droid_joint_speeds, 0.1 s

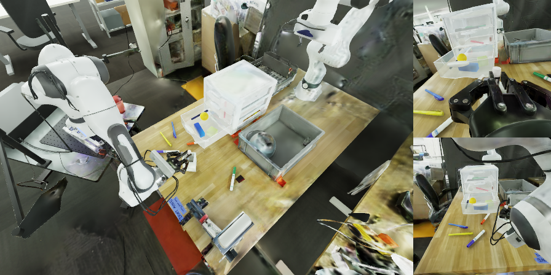R joints -13 50 -19 -101 93 88 40, 644 -68 142, 46 87 -17, 86 -48 -18, 17. Camera 861 -492 924, -16 57 -81, 97 26 0

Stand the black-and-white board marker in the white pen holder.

[-0.02, 0.08, 0.01, 0.07, -0.03, -0.02, -0.06, 1.00]
